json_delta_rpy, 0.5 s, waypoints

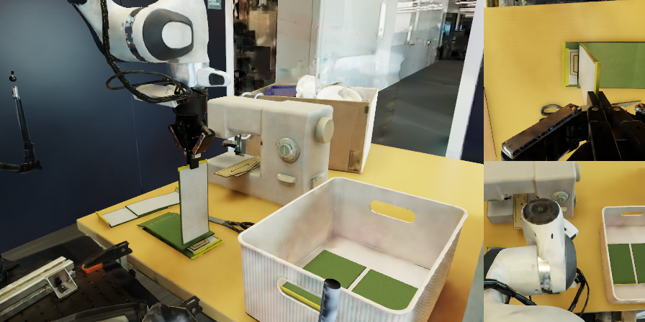R 499 78 218, -1 -1 -100, -10 100 -1, 3. Camera 73 -566 493, 63 70 -33, 75 -66 0

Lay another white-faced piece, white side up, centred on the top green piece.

{"arm": {"position": {"x": 6.9, "y": 4.8, "z": 0.5}, "rotation": {"roll": 0.7, "pitch": -0.2, "yaw": 0.2}, "grip": 0.00}}
